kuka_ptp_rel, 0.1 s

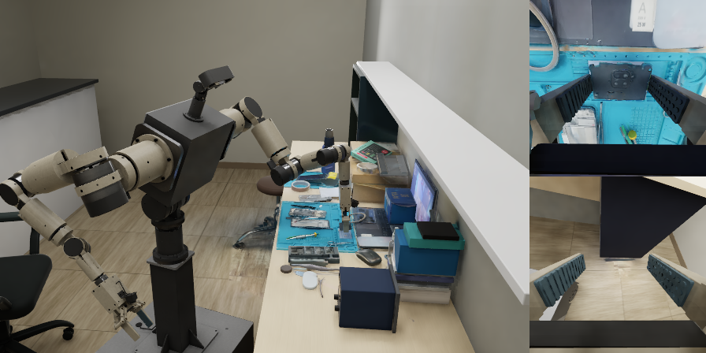R joints 46 -94 81 118 -54 -9 -151, 248 -456 -3, 71 0 -70, 22 -95 23, 76. L joints -152 -98 121 -78 -11 113 -54, 609 341 38, 7 3 -100, 33 -94 -1, 67. Base. Camera 988 -1303 853, -38 86 -34, 91 40 0

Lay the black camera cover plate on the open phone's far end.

L: PTP_REL {A1 -0.21, A2 0.00, A3 -0.12, A4 -0.82, A5 -0.12, A6 0.97, A7 -0.10}
L: GRIP(60.0)
